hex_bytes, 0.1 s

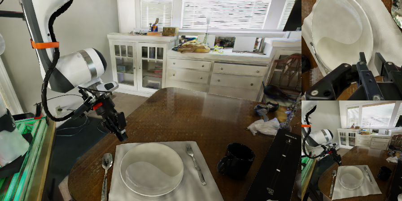R -105 385 459, 51 79 -35, -64 62 45, 23. Camera 473, 0 45 89, 100 0 0

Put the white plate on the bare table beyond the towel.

7FB82085F84B7FD7FFBDC
